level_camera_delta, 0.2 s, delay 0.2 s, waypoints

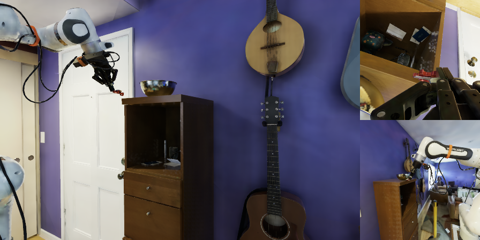R -332 -144 957, 26 85 46, -96 19 20, 2. Camera 494, 0 1 100, 100 0 0

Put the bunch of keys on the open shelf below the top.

R520646485509511505498
